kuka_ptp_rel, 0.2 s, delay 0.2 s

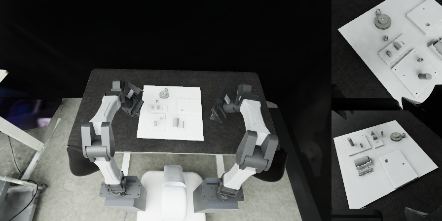R joints -11 99 79 -53 -45 -66, 374 -228 137, 35 65 -67, 88 -47 0, 74. L joints 2 104 79 -41 27 37, 397 210 94, 38 -44 -81, -68 -73 8, 57. Camera -122 18 969, 52 2 -85, 3 -100 -1

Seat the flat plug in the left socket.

R: GRIP(74.0)
L: PTP_REL {A1 1.59, A2 0.06, A3 0.26, A4 -1.79, A5 2.62, A6 3.85}
L: GRIP(65.4)
